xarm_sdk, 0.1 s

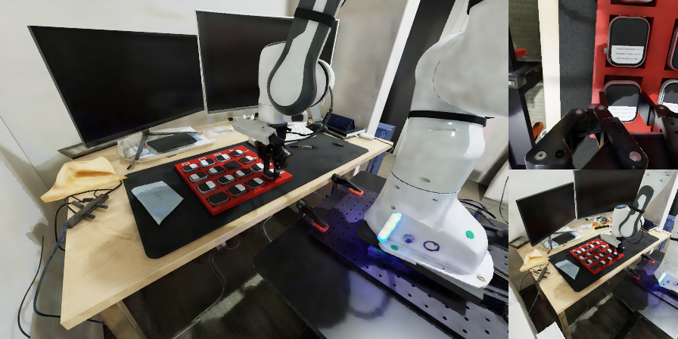R 344 59 36, 0 0 -100, 100 -8 0, 40. Camera -3 475 368, 61 -60 -52, -70 -72 1
arm.set_servo_cartesian([343.7, 59.5, 35.6, -179.9, 0.2, 85.4])
arm.set_gripper_position(388)

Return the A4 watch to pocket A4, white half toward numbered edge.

arm.set_servo_cartesian([346.6, 59.4, 35.0, -179.9, 0.2, 82.9])
arm.set_gripper_position(266)
